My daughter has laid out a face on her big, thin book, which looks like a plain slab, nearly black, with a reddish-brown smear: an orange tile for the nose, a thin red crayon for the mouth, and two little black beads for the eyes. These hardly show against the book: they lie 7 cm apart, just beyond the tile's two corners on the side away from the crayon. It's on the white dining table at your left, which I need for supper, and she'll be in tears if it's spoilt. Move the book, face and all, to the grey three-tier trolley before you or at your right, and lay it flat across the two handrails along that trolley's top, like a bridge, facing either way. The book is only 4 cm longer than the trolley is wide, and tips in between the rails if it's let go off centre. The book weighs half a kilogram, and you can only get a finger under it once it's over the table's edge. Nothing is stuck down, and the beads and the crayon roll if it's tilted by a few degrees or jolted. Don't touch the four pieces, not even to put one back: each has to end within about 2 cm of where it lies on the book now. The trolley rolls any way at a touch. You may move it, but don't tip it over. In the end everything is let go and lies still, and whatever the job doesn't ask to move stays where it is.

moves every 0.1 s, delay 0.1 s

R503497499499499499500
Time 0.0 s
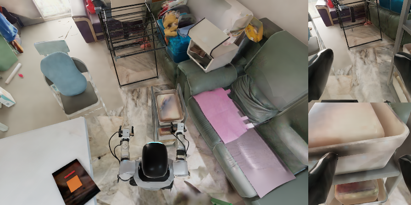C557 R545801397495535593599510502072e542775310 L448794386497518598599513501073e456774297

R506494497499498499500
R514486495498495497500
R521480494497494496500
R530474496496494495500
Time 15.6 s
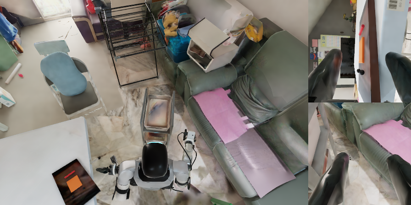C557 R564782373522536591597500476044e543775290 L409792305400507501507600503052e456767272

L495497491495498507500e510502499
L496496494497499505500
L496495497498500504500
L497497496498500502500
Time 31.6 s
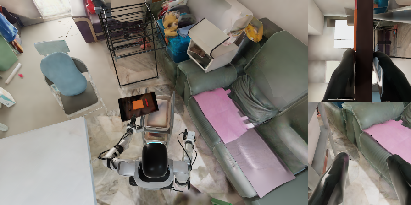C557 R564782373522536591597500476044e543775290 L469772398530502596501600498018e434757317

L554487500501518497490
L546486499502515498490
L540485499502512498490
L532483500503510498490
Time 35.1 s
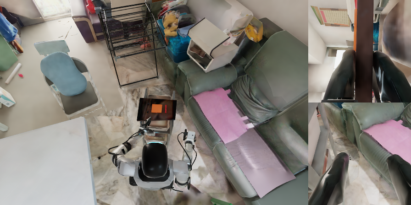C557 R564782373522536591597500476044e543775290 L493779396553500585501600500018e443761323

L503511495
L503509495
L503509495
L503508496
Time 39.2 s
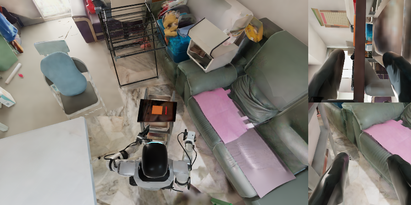C557 R564782373522536591597500476044e543775290 L489782379554500584500600500045e437763312

L501497493
L501498496
L501499497
L501500498
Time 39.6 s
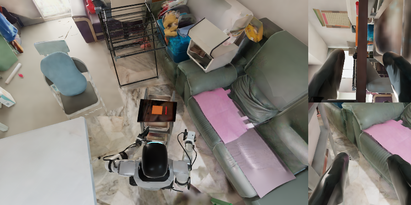C557 R564782373522536591597500476044e543775290 L489782378554499584500600501045e436763311

L501500498
L501500498
hold
hold
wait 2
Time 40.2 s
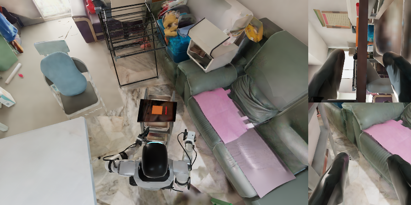C557 R564782373522536591597500476044e543775290 L490781378554499584500600501045e436763311

hold
hold
hold
hold
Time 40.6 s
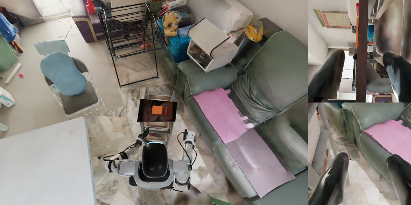C557 R564782373522536591597500476044e543775290 L490782378554499584500600501045e436763311

hold
hold
hold
hold
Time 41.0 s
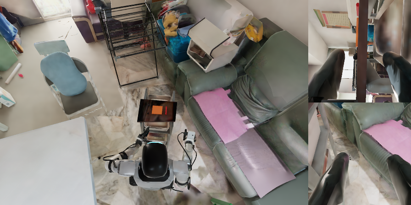C557 R564782373522536591597500476044e543775290 L490781378554499584500600501045e436763311

hold
hold
hold
hold
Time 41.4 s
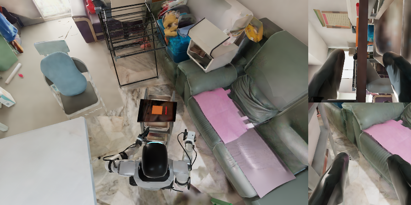C557 R564782373522536591597500476044e543775290 L490782378554499584500600501045e436763311

done
